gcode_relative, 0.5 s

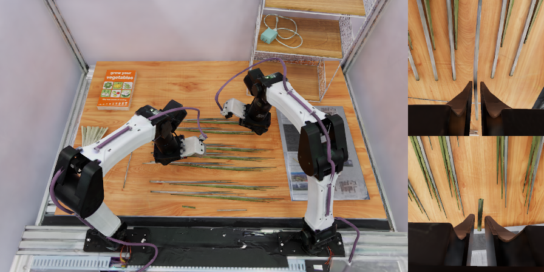R 370 -161 81, 1 17 -99, 99 -13 -2, 12. L 238 155 95, -2 -17 -98, -100 -3 3, 5. Camera -168 8 960, 50 2 -86, 2 -100 -2

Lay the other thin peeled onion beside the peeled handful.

T1 G91 G1 X-1.0 Y-61.7 Z-3.3 A0.6 B-2.1 C-10.5 S8.0
T2 G91 G1 X4.5 Y20.0 Z-0.8 A-0.7 B-0.8 C10.5 S3.2
